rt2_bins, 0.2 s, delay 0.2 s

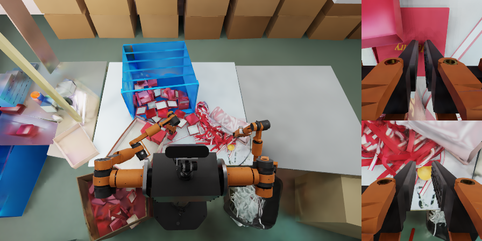R 367 -410 214, 23 0 -97, -4 -100 -1, 19. L 473 76 41, 0 0 -100, -59 -81 0, 7. Camera -169 41 1507, 46 -3 -89, -2 -100 2

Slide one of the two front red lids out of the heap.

0 128 128 128 128 128 128 184 128 128 127 128 128 128 228
